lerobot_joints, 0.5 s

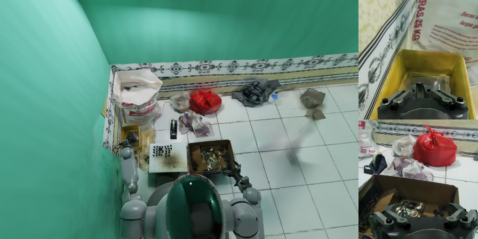R joints -106 76 55 116 9 -13 -32, 315 -324 255, 80 24 -55, 29 -96 2, 97. L joints 47 -75 -42 -54 -10 22 3, 612 453 98, 73 19 -66, 26 -97 1, 11. Camera 46 35 1534, 44 -2 -90, -4 -100 0
{"right_j1.pos": -106.3, "right_j2.pos": 76.1, "right_j3.pos": 55.2, "right_j4.pos": 115.7, "right_j5.pos": 9.0, "right_j6.pos": -13.4, "right_j7.pos": -32.4, "right_grip.pos": 100, "left_j1.pos": 46.7, "left_j2.pos": -75.3, "left_j3.pos": -41.6, "left_j4.pos": -54.5, "left_j5.pos": -10.3, "left_j6.pos": 21.9, "left_j7.pos": 3.3, "left_grip.pos": 12}

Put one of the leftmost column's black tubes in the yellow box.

{"right_j1.pos": -106.3, "right_j2.pos": 76.1, "right_j3.pos": 55.2, "right_j4.pos": 115.7, "right_j5.pos": 9.0, "right_j6.pos": -13.4, "right_j7.pos": -32.4, "right_grip.pos": 100, "left_j1.pos": 46.4, "left_j2.pos": -75.4, "left_j3.pos": -41.5, "left_j4.pos": -53.2, "left_j5.pos": -9.7, "left_j6.pos": 21.4, "left_j7.pos": 3.2, "left_grip.pos": 27}
